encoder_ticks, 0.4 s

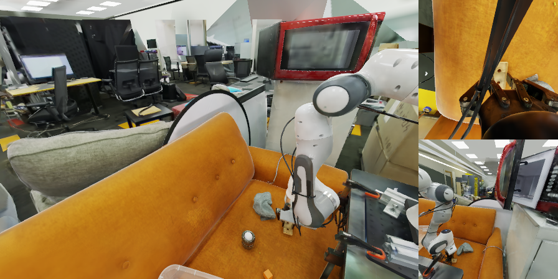R joints -7 78 4 -123 13 201 54, 352 -36 87, 0 -2 -100, 96 27 -1, 39. Camera 318 593 884, 55 -67 -49, -79 -61 -4
1968,2938,2094,653,2200,4337,2666,39

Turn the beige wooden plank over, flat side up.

1953,2938,2111,652,2217,4333,2698,0
